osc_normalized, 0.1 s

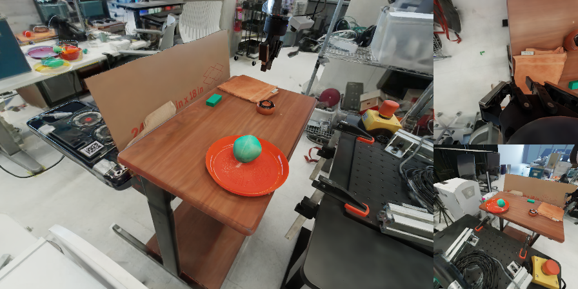R 666 -262 65, 0 7 -100, 5 100 7, 35. Camera 385 506 347, 40 -65 -65, -82 -56 6

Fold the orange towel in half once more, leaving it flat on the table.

[0.000, 0.001, 0.002, 0.000, 0.000, 0.000, 0.20]
